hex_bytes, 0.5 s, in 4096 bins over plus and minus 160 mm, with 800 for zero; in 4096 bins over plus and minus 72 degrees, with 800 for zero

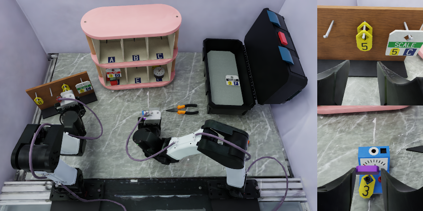R -28 877 463, -10 23 97, 99 6 9, 36. L -363 838 530, -42 3 91, 91 1 42, 41. Camera 961, 2 85 52, 100 -2 0

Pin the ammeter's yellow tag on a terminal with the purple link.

7F78048067F97FB801FFF800800800800800800853
